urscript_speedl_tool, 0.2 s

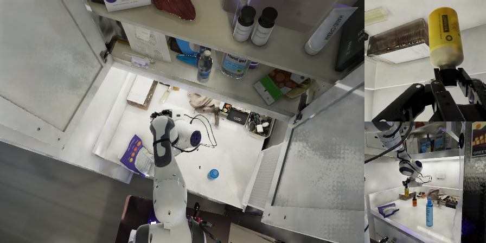R -141 1229 413, -57 64 51, -68 -3 -73, 27. Camera 1433, 0 95 30, 100 0 0

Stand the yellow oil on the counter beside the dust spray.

speedl(in_tool([0.058, 0.001, 0.116, -0.13, 0.01, -0.11]), a=5)
rq_move(255)
